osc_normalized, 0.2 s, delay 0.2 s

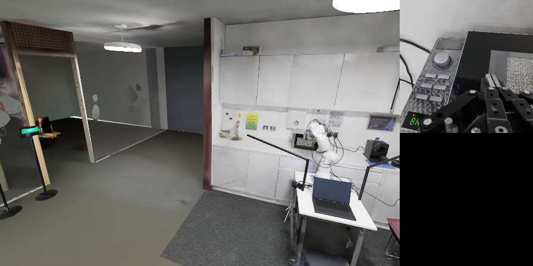R 542 62 160, 55 -25 -80, 17 97 -19, 0. Camera -2589 581 1160, 88 36 -30, 37 -93 0

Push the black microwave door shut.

[0.065, -0.003, 0.002, 0.005, 0.002, 0.009, 0.99]
